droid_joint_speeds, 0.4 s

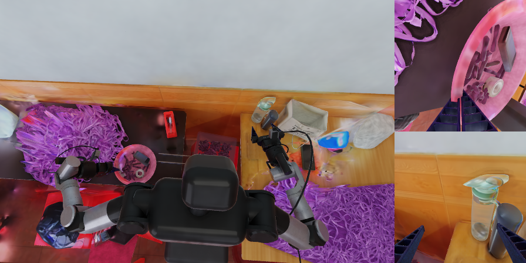R joints 17 -54 -1 -122 -37 14 -75, 432 -320 214, 92 25 -29, 26 -97 -2, 103. L joints 19 58 20 -73 100 84 108, 174 461 67, 21 -53 -82, 30 -77 57, 4. Camera -1 8 1333, 32 1 -95, 6 -100 1

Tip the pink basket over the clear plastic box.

[0.00, 0.00, 0.00, 0.00, 0.00, 0.00, 0.00, 0.00, 0.00, 0.00, 0.00, -0.01, 0.00, -0.01, 0.00, 1.00]
